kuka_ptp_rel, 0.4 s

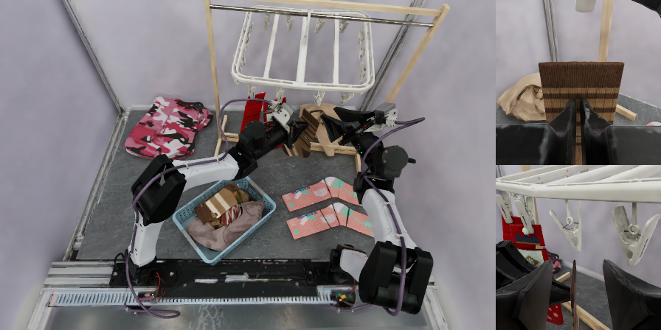R joints -14 61 38 55 -44 24, 336 -250 385, 75 54 39, 59 -81 -1, 48. L joints -51 116 85 43 6 0, 373 -193 302, 53 -82 21, -84 -54 0, 3. Camera -193 1 891, 57 -2 -82, -1 -100 2

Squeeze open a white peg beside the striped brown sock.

R: PTP_REL {A1 1.43, A2 0.39, A3 0.96, A4 -1.27, A5 1.17, A6 -0.98}
R: GRIP(49.6)
L: PTP_REL {A1 0.08, A2 -1.17, A3 0.34, A4 -1.71, A5 -1.17, A6 0.52}
L: GRIP(0.4)
